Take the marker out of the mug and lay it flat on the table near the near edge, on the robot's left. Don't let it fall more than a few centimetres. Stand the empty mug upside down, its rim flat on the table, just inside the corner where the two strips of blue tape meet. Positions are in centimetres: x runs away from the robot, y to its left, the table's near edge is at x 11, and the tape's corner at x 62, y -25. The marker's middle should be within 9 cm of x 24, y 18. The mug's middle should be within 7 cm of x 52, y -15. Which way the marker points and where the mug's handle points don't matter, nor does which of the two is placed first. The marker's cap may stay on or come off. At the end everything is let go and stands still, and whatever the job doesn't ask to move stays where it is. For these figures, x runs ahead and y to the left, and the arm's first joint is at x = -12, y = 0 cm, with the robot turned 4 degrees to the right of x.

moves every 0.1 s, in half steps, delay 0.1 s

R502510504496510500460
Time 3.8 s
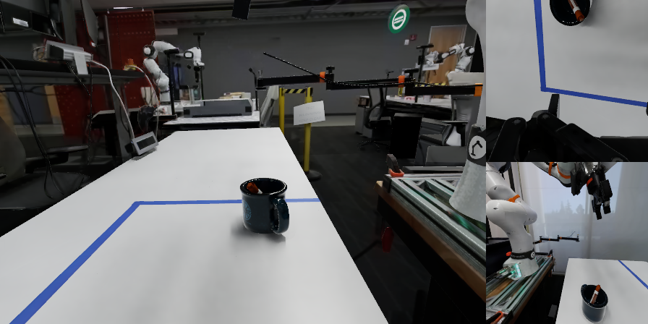C517 R500481363475595521499521402088e634397344

R503520508494520500460
R507534513488534499460
R509544517484542499460
R506548519482548501465
R505550518482552501475
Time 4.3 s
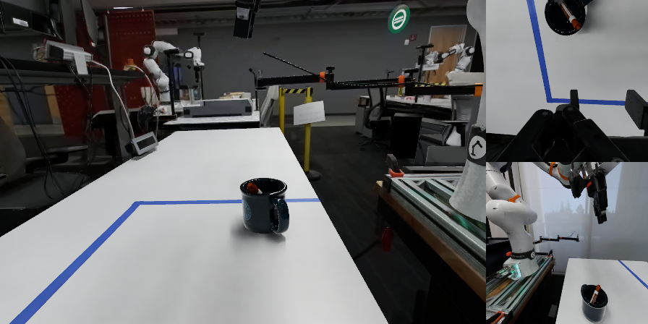C517 R502486365479596519484516403048e632396344

R505552518482554501486
R503552516482554501500
R503552516482554501500
R503552516482554503500
R503552516482554503500
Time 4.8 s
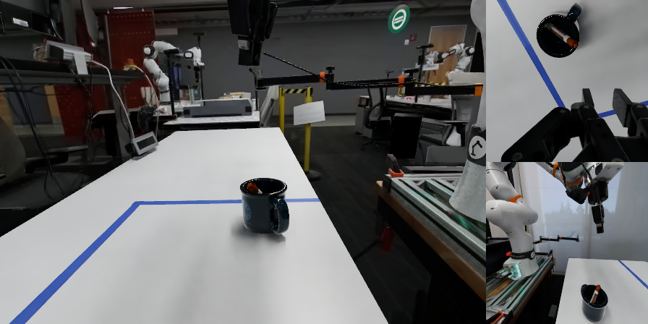C517 R504495368486598514454506412028e626395343

R503552516482554503500
R505550516482554501500
R505550516482554501500
R503550516480554500500
R503552518480554500500
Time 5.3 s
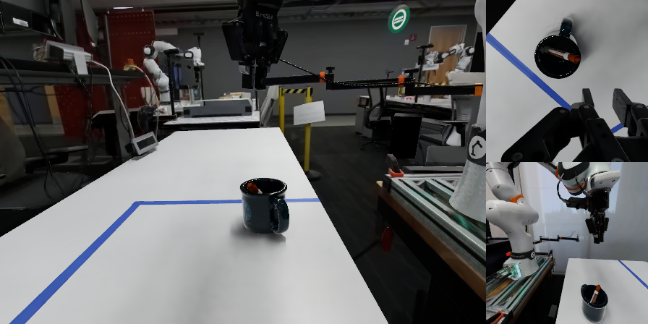C517 R506505372490599507427498431028e620393343

R503552518482554501500
R504552520482554501500
R504552520482556501500
R504552520480556502500
R504552520480556500500
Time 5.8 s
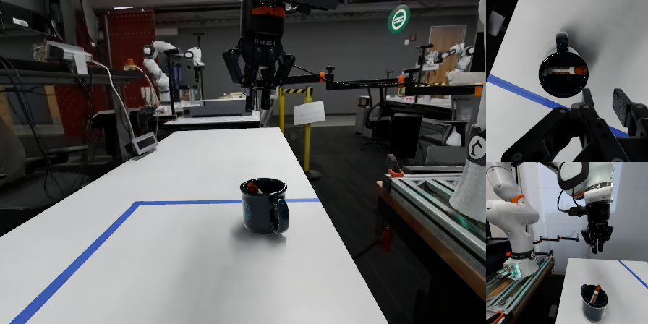C517 R508514375492600499409492459028e613392345

R504552520482554501500
R504552520482554501500
R504552520482556501500
R506552523482556501500
R506552523482556501500
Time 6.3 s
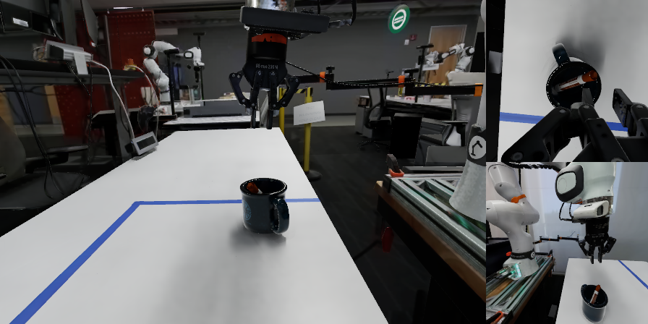C517 R509524378490599490401489492028e606392349

R506552523482556499500
R506552523482556499500
R504552522482554499500
R506552525482554499500
R506552525482556499500
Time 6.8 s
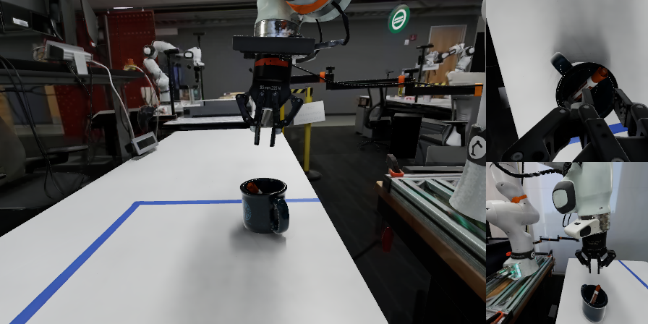C517 R511533381486597482404491526028e598392353

R506550525484554499500
R503538518488540499500
R503532516490534499500
R499526514490532499500
R497524514492530499500
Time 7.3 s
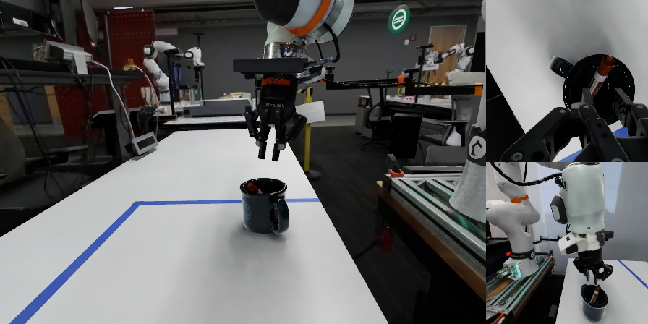C517 R513541384482596478414496551028e591393357

R495522516492526499500
R493514513494520500500
R491514513496518502500
R491514515496520502500
R493516515494522502500
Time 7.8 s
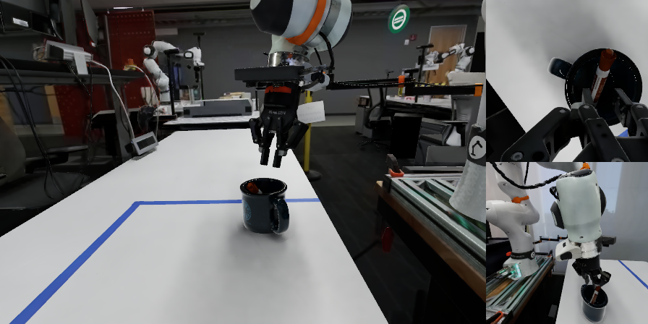C517 R513545385480595476421499562028e587394359

R493514513494518502500
R493510513496512502500
R491506513500506502500
R491502511
R491500511
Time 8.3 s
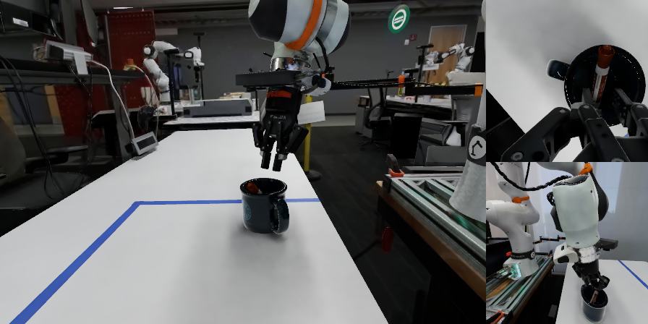C517 R514547386478594475427501568028e585395360

R491498509
R493500507
R496500506
hold
hold
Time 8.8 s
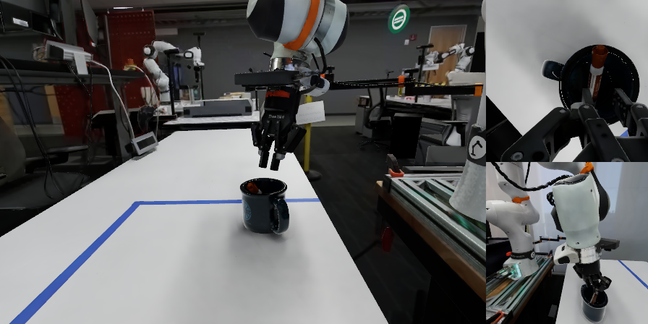C517 R512547387477594476427500569028e584395360

hold
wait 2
R492520495
R487540493500498500500
R479566486
R474586480
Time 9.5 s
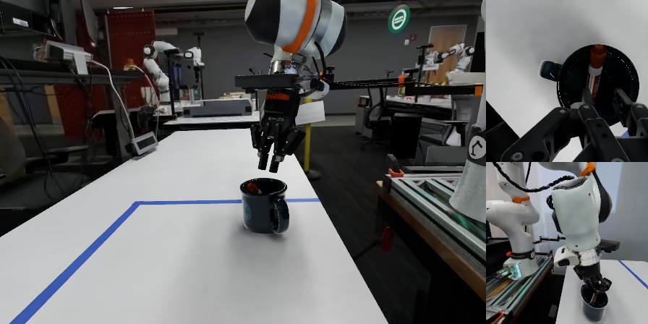C517 R512549387476594476427499569028e581396361

R474586478
R476580478
R479560484
R481542488
R485522493
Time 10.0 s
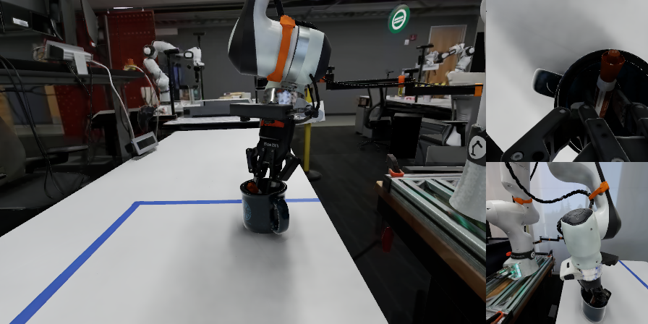C517 R509562384477594475427500568028e568403365

R488508495
R490500495500498500472
R493498493500498500472
R495498494500498500476
R497498494500498500483
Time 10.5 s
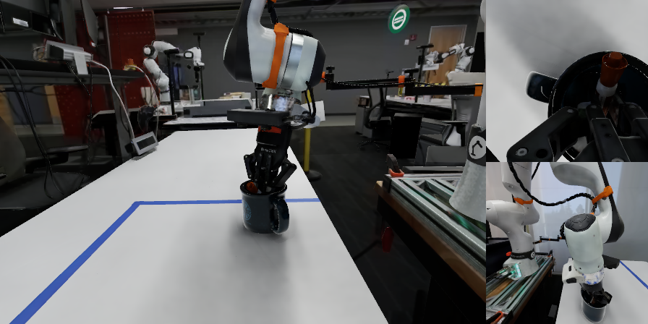C517 R508564384477594475427500568017e565404366

R497498494500498500483
R498498494500500500483
R498498496
hold
hold
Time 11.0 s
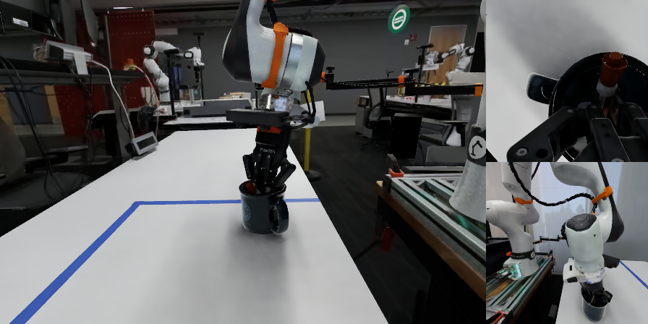C517 R507564383477594475426500567017e565404366

hold
R498470496
R493442491
R487398483
R486360475
R495352465
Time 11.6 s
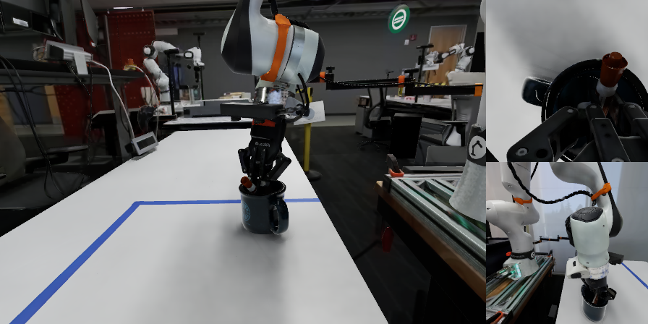C517 R505561384478595477426500567017e567403365

R505356464
R519400469494502502490
R528442478494502500490
R530474482494500498490
R527492486492500495490
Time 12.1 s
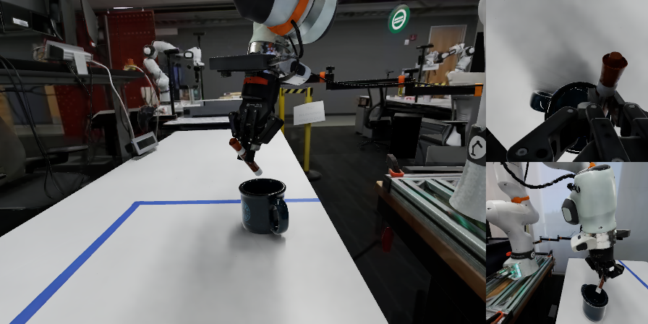C517 R500539381475594478426497568017e586395357

R523496488492500495490
R519494490494500496490
R513492491
R509490493
R504492494
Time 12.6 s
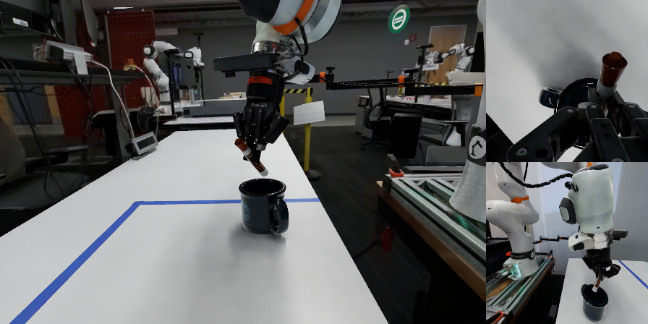C517 R503540380478594476426500568017e587394357

R502494496
hold
hold
hold
hold
